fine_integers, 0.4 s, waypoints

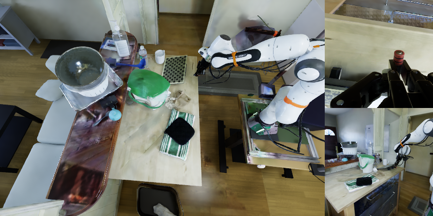R 523 -279 83, 30 5 -95, -17 99 0, 14. Camera 706 513 1014, 5 -45 -89, -99 -11 0
52346,-27886,8262,-2389,28193,422,1393

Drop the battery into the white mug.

59664,-33831,15426,1710,25476,-889,0
